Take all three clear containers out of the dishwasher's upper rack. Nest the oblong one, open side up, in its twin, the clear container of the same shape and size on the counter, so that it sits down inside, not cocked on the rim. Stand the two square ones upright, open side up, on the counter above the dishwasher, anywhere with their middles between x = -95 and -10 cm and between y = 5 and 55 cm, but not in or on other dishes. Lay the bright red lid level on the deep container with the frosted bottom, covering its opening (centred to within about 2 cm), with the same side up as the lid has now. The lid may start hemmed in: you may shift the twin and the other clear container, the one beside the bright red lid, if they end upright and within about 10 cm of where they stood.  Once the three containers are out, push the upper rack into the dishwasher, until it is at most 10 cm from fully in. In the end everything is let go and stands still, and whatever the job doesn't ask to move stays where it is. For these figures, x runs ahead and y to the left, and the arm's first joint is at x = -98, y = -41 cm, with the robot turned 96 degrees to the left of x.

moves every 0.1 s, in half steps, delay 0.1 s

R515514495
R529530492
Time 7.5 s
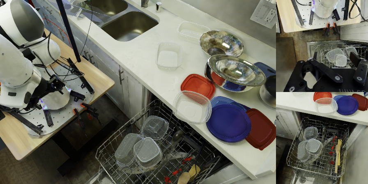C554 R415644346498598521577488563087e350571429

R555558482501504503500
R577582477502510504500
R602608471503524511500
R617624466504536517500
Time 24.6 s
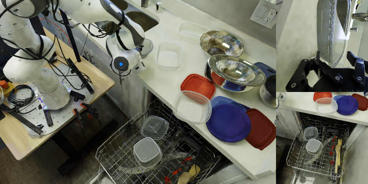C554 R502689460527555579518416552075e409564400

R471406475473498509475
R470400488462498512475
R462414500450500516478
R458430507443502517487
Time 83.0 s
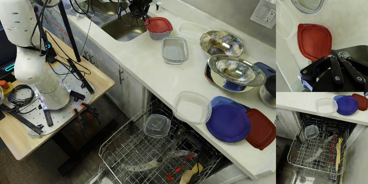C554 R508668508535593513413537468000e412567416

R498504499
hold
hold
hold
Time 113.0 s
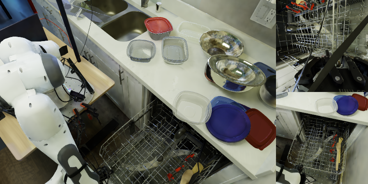C554 R461754302553578534442562447029e415600337

R517544510
R516540505
R515538502
R515538502
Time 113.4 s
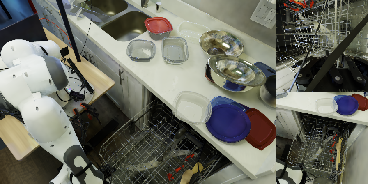C554 R463758304552578534442562448029e417603336

R515538502
R512532500
R507526497
R505520496497500501470
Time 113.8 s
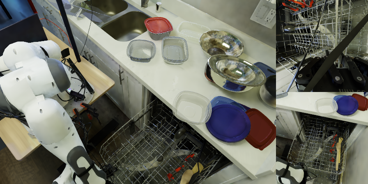C554 R465761305552578534442562448029e418605336

R503518495497502501470
R501516498499500502473
R500512500499500502482
R514506511500500500491
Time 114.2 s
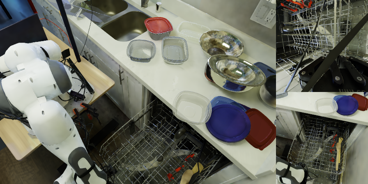C554 R465763305552579533441561447007e419606336

R527502526502500497495
R551502547505500496495
R574502567507500493495
R599502591511500490495
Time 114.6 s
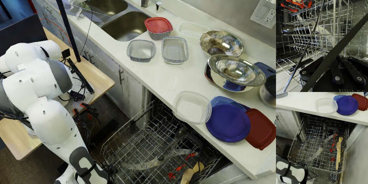C554 R469763307554578533442563448005e420607336

R617502607512498488495
R628502616513498487495
R632502618513498487495
R632502618513500487495
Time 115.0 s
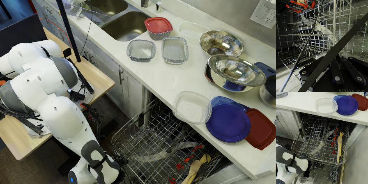C554 R486763323558572538446569451005e425608339

R628500616516500486495
R628500613516498486495
R626500612516498486495
R626500612516498486495
